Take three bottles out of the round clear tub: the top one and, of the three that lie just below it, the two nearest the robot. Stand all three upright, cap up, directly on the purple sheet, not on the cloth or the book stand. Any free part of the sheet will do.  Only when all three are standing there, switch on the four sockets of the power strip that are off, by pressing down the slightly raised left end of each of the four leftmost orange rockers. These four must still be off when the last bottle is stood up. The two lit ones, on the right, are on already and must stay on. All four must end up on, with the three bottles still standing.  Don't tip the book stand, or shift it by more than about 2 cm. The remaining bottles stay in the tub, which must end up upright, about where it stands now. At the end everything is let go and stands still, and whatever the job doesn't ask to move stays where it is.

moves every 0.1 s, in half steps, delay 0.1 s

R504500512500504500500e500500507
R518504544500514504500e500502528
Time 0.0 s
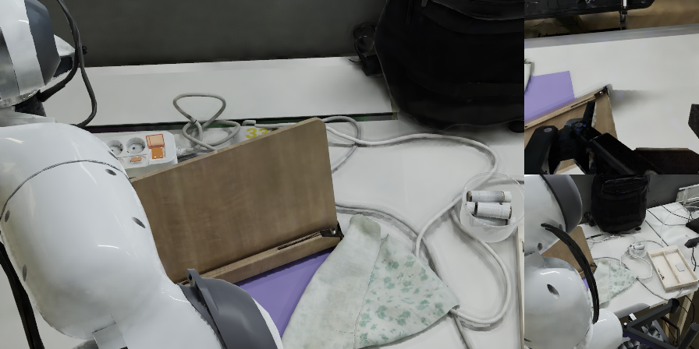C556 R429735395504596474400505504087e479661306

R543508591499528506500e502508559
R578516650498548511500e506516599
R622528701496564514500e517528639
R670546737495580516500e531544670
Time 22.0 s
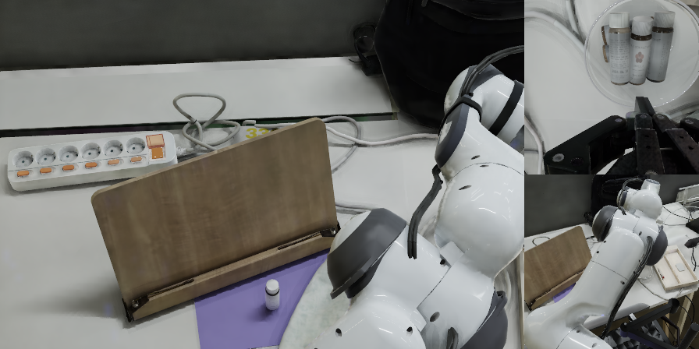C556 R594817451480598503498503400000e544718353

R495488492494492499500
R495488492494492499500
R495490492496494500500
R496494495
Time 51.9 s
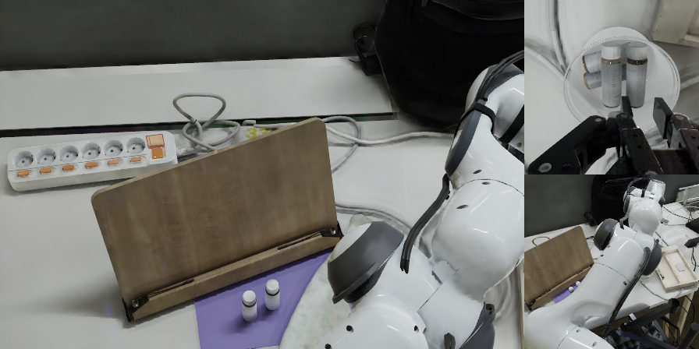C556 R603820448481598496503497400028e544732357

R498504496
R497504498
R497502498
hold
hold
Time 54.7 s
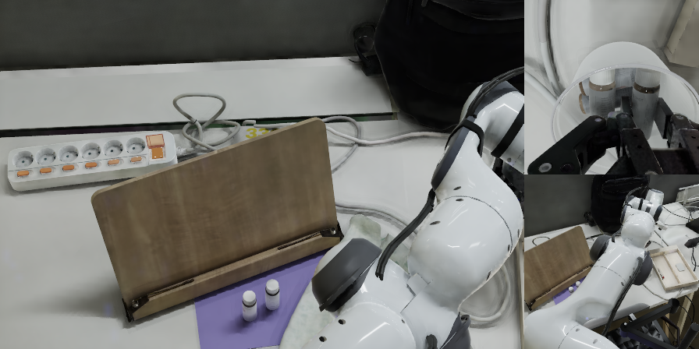C556 R604833448481598495509497400028e541748361

hold
Re505494496
Re508490495
Re508488495
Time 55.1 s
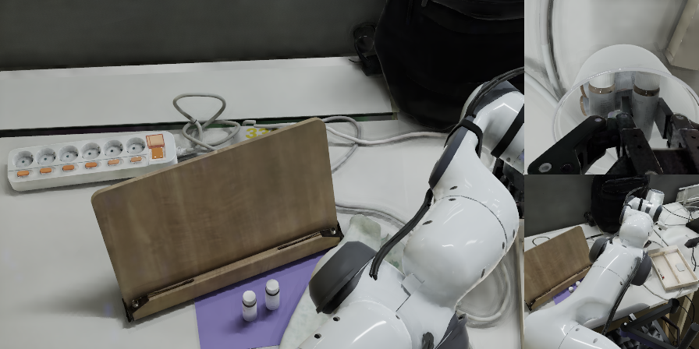C556 R604833449481598496509497400028e540750361

Re509488493
Re509488493
Re508488495
Re508488495
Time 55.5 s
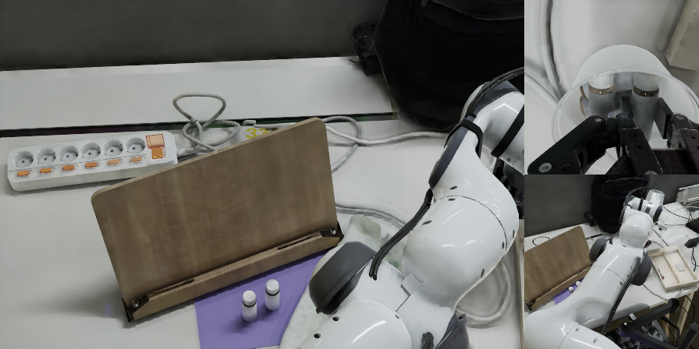C556 R605833449481598496509497400028e540750361

Re508488495
Re508488495
R501500498500500500472
R501500498500500500472
R500500500500500500475
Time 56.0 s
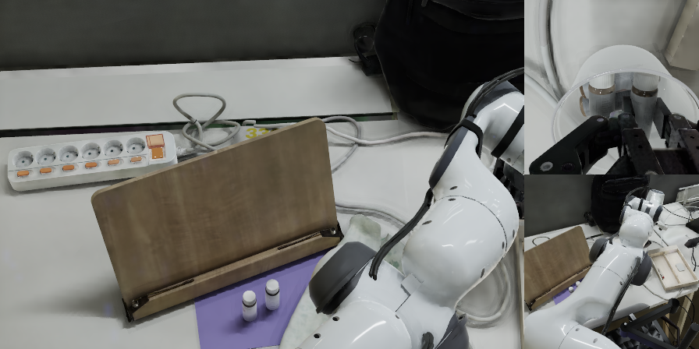C556 R605833448481598496509497400024e540750361

R500500500500500500477
R500500500500500500477
R500500500500500500477
R500488500
R499476502
R497452501
R495428501
R491410499e512382488
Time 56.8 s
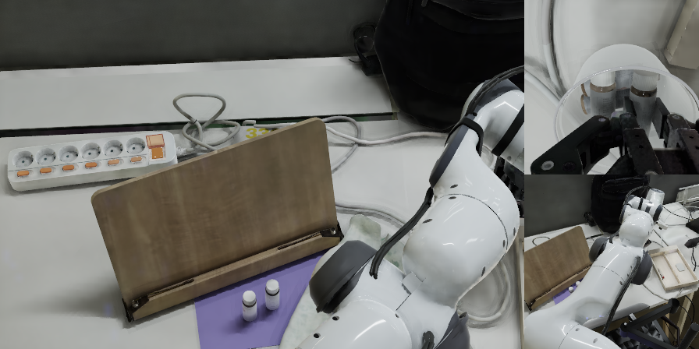C556 R605831449481598496509498400022e541748361

R489400496
R487416495
R488438493
R487466495
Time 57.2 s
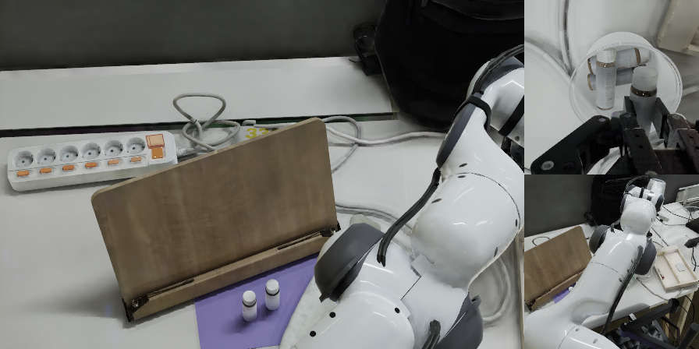C556 R605818449482598496511498401022e542736360

R489486496
R489496498
R492496502
R495494504
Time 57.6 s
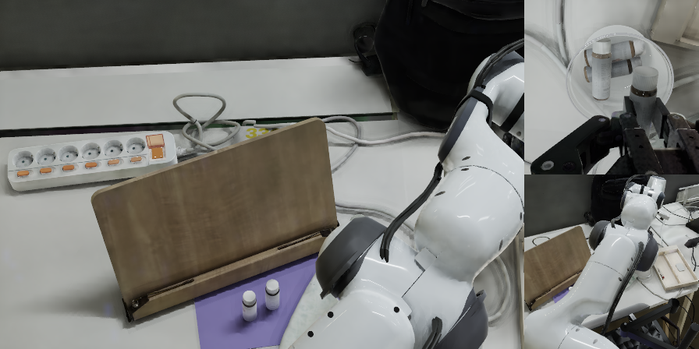C556 R604816448481598495510497401022e542731359

R497490505
R500492504
R501494503
hold
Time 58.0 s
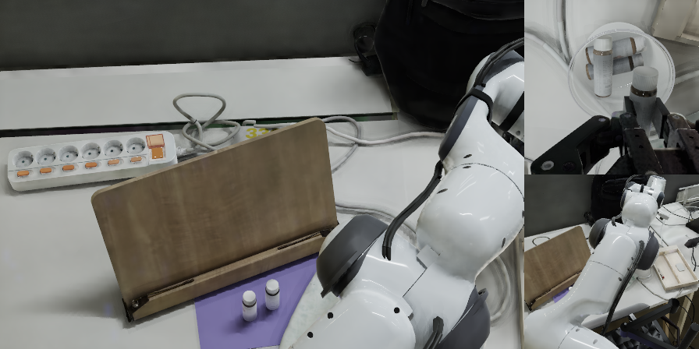C556 R603815448481598496509497400022e542729359

hold
R502504501
R502504501
R503502502
R503502502
R503502502
R503502502
R503502502
R491502495502498497490
R481500489504496493490
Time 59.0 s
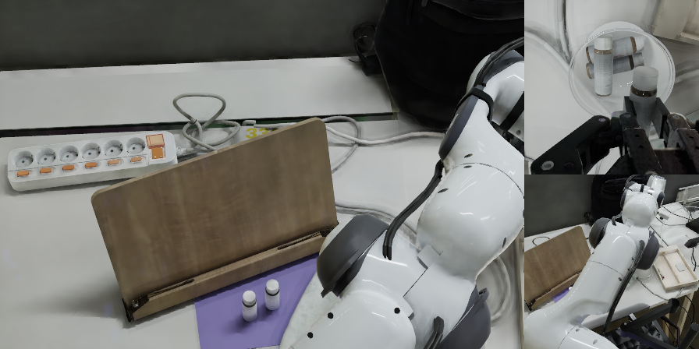C556 R603815449481598496509498400022e542728359

R457496474505494487490
R453488462503492488490
R430480442501490482490
R414476425503490479490
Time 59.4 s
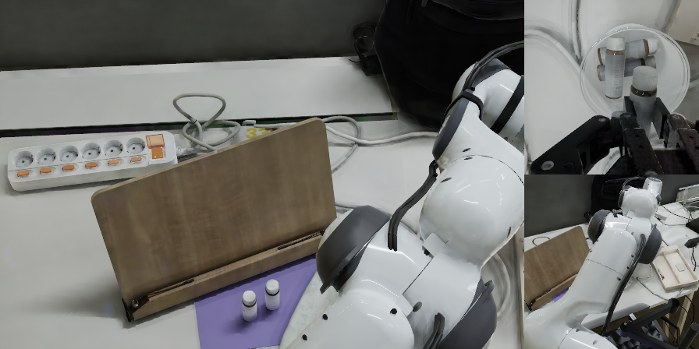C556 R601817451487599502511503401022e541718356

R400478414505488475490
R378492392502488478490
R382522382493490489490
R396548382485494498490
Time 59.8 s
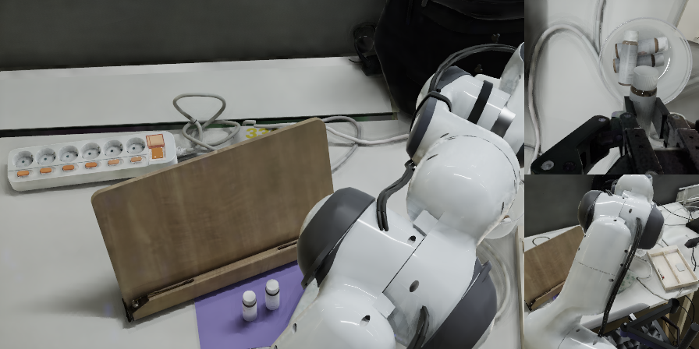C556 R595807451502599511516511402022e535699350

R408542396492494490490
R426510418502492480490
R423484426509490473490
R414470423510490471490
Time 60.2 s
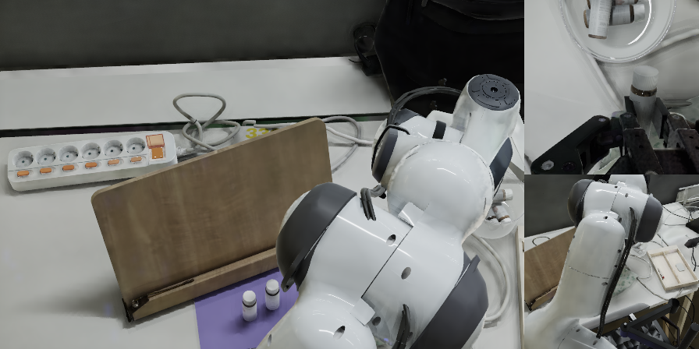C556 R581815440505599509521508403022e529689346

R410464420511490469490
R409464418512490468490
R411466419512490468490
R410468420511492469490
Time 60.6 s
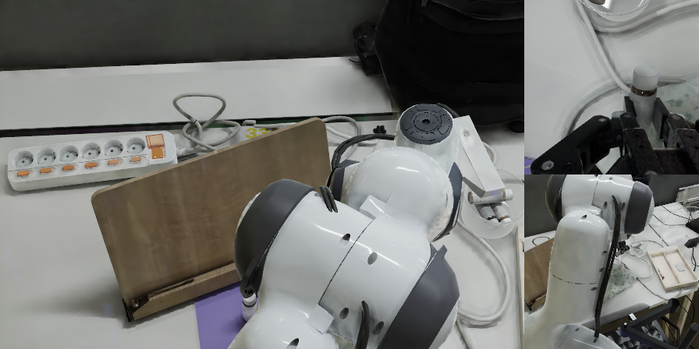C556 R569814433519597516530510405022e519679341

R411468426513492470490
R411466430515492472490
R418466439515492474490
R439468454513496482490
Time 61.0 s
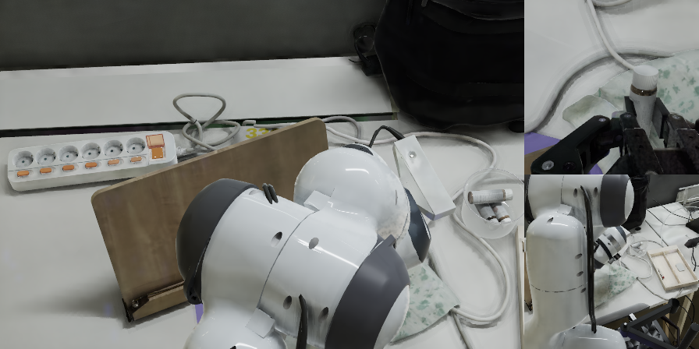C556 R556812424533591523538510408022e507673338

R441468458513496482490
R440468460515494479490
R433468455515492474490
R430464453517492471490
